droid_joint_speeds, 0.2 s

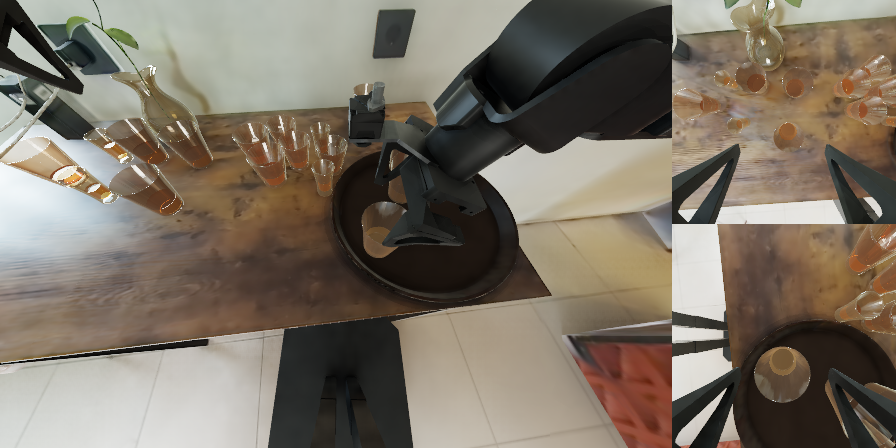R joints -92 38 86 -135 -94 -6 68, 364 -38 122, -1 42 -91, 100 2 0, 98. L joints 125 -81 -103 122 91 43 -89, 463 397 222, 39 2 -92, 5 -100 0, 99. Torso joints 13. Base. Camera 216 26 327, 50 1 -86, 2 -100 0

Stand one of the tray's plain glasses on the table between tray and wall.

[0.00, 0.01, 0.01, -0.02, 0.03, -0.03, -0.02, 0.00, 0.00, 0.00, 0.00, 0.00, 0.00, 0.00, 0.00, 0.01, 0.000, 0.000, 0.000, 0.00]
